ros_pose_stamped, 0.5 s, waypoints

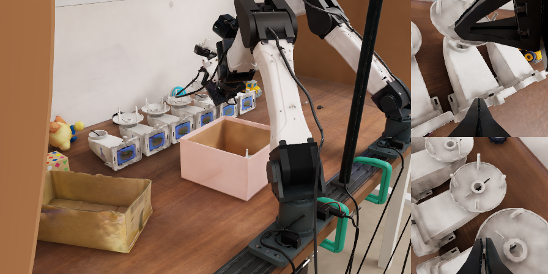R 555 -147 116, 35 60 -71, 87 -49 1, 4. L 475 -128 98, 65 -56 -52, -42 -83 37, 0. Camera -289 807 480, 61 -69 -40, -75 -66 -1
right_pose: {position: {x: 0.5552, y: -0.1473, z: 0.1156}, orientation: {x: -0.799, y: -0.468, z: -0.330, w: 0.185}}
right_gripper: {position: 0.0040}
left_pose: {position: {x: 0.4753, y: -0.1283, z: 0.0976}, orientation: {x: 0.864, y: -0.115, z: 0.411, w: 0.268}}
left_gripper: {position: 0.0000}

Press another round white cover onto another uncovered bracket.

right_pose: {position: {x: 0.5617, y: -0.1507, z: 0.1222}, orientation: {x: -0.800, y: -0.465, z: -0.337, w: 0.176}}
right_gripper: {position: 0.0000}
left_pose: {position: {x: 0.4735, y: -0.1312, z: 0.0975}, orientation: {x: 0.864, y: -0.113, z: 0.413, w: 0.266}}
